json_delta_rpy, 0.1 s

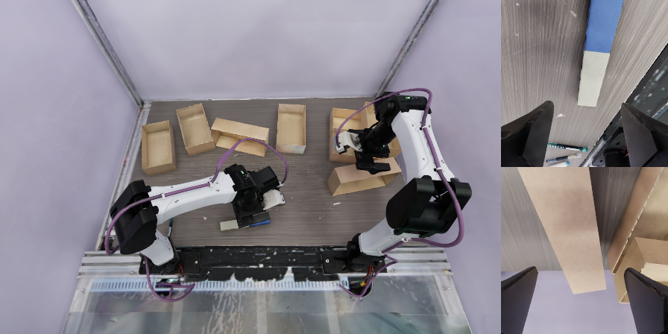R 289 -356 181, 3 12 -99, 100 1 3, 89. L 141 62 86, 4 -10 -99, -97 -26 -1, 68. Camera -113 16 856, 49 2 -87, 0 -100 -3

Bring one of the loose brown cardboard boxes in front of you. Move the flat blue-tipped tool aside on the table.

{"right": {"position": {"x": -2.7, "y": 0.7, "z": -5.5}, "rotation": {"roll": -0.2, "pitch": 0.5, "yaw": 0.4}}, "left": {"position": {"x": -2.3, "y": -1.8, "z": -7.1}, "rotation": {"roll": 0.9, "pitch": 0.5, "yaw": -0.7}, "grip": 0.67}}
